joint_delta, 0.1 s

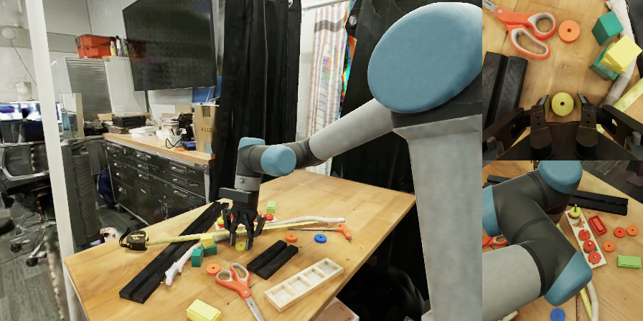R joints -194 -74 105 -112 -76 -121, 546 66 22, -8 27 -96, 96 28 0, 43. Camera 80 514 437, 69 -68 -25, -70 -71 -2

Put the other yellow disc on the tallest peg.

R500500500500500500460
